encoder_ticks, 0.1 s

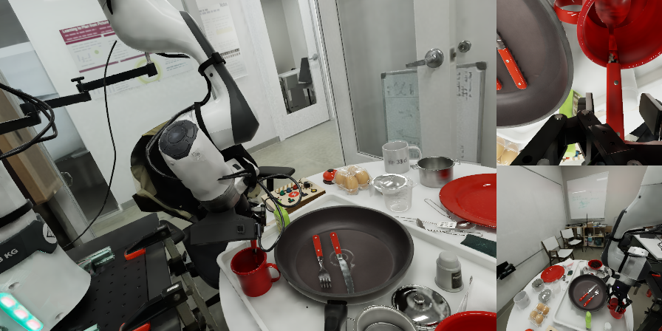R joints 27 38 -15 -142 130 149 -165, 390 83 128, 28 35 -90, -78 62 -1, 50. Camera 240 -477 510, 31 89 -35, 87 -41 -28
2354,2476,1880,436,3528,3742,175,50

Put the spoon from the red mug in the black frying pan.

2373,2506,1871,458,3525,3746,200,11
